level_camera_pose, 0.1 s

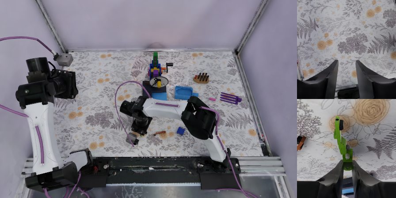R -20 926 405, -1 100 1, -91 -1 41, 15. L -309 647 429, 12 71 69, 99 -1 -16, 30. Camera 958, 0 86 51, 100 0 0
R495731351499600501409499541015 L423662357512571569599499484030

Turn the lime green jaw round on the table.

R496733351500600500409500542000
